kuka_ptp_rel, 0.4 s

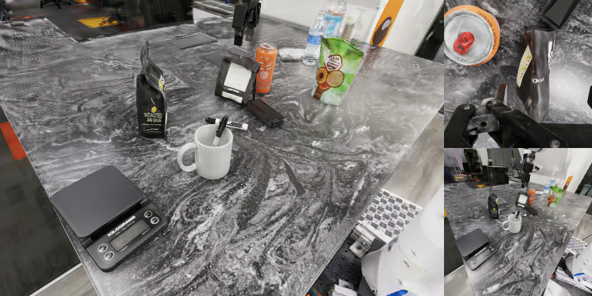R joints -11 17 -12 -83 10 96 -37, 601 -200 176, -3 12 -99, -20 97 13, 89. Camera 207 455 419, 42 -63 -65, -80 -60 6

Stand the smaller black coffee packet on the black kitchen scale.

PTP_REL {A1 -0.04, A2 0.10, A3 0.01, A4 0.12, A5 0.00, A6 -0.05, A7 0.27}
